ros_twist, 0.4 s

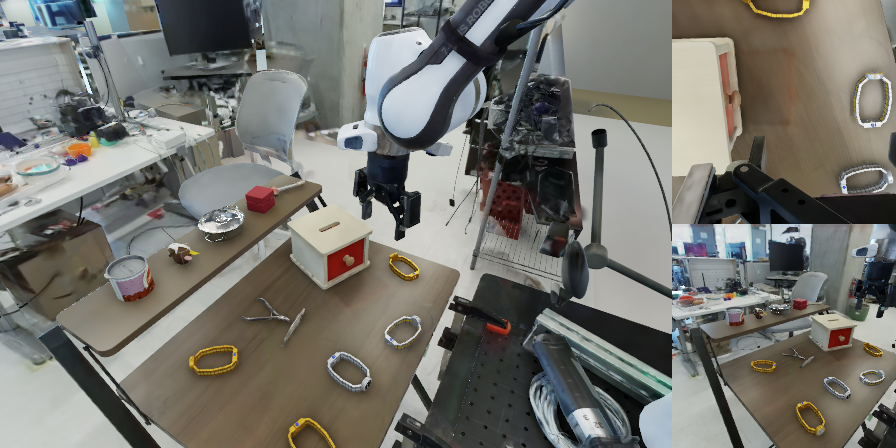R 504 -139 193, -1 0 -100, -93 36 1, 89. Camera 272 421 611, 43 -71 -56, -86 -52 0

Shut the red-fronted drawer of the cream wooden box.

finished: true
